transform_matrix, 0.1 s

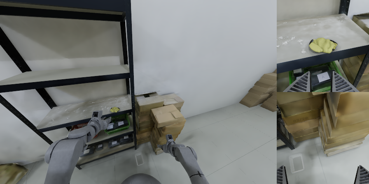R 435 -225 -220, 48 0 -88, -1 -100 0, 119. L 510 284 90, 81 1 -58, 2 -100 0, 34. Base. Camera 60 25 635, 85 0 -53, 0 -100 0
right matrix: 0.876 -0.008 0.482 0.435 -0.009 -1.000 0.000 -0.225 0.482 -0.004 -0.876 -0.220; gripper: 0.119
left matrix: 0.584 0.017 0.812 0.510 0.011 -1.000 0.012 0.284 0.812 0.002 -0.584 0.090; gripper: 0.034
base: 0.000 0.000 0.000

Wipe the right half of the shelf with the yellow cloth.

left matrix: 0.584 0.015 0.812 0.510 0.010 -1.000 0.011 0.285 0.812 0.001 -0.584 0.090; gripper: 0.036
base: 0.009 0.004 -0.011
